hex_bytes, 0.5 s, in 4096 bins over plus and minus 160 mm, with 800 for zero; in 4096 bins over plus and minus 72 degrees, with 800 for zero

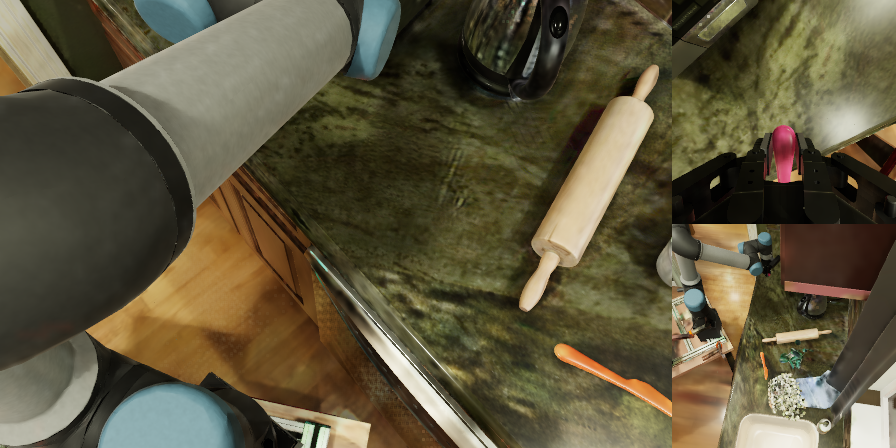R -85 680 493, 0 100 0, 22 0 -97, 21. Camera 798, 0 94 35, 100 0 0

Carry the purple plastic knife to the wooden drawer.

740529AF080280259DFFF
